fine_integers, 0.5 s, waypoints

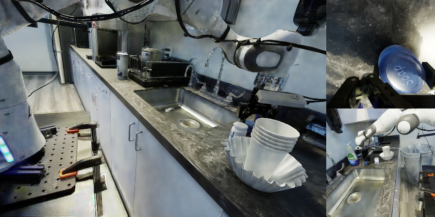R 774 -142 20, 4 6 -100, -86 50 -1, 64. Camera 194 -481 300, 43 81 -40, 90 -42 11
77353,-14157,2027,-15316,26642,466,6420

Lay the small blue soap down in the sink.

76060,-10676,5319,-11636,28496,413,4045
